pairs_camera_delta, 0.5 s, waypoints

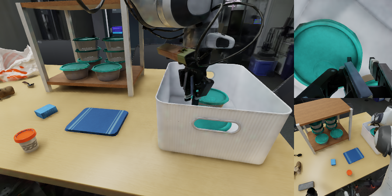R 146 6 517, 2 89 45, -40 -41 82, 34. Camera 338, -2 -89 -46

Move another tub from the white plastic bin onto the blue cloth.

position x=+2 y=+18 z=+13 rotation rx=+0.1 ry=-0.1 rz=-0.2 grip=-1
